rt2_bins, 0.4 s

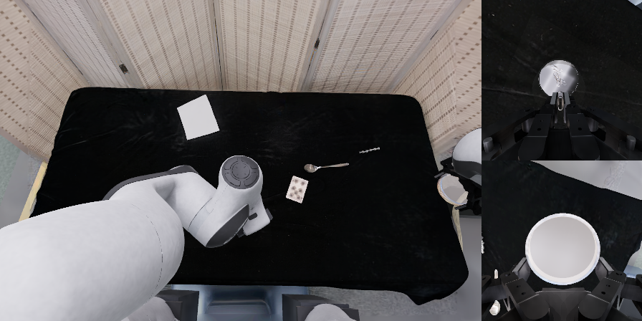R 358 -542 205, 0 0 -100, -95 -32 0, 81. L 306 7 103, 0 2 -100, -51 86 1, 7. Camera 133 -9 861, 41 2 -91, 4 -100 -1

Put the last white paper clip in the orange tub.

0 128 128 128 128 128 128 129 128 127 122 128 128 128 255
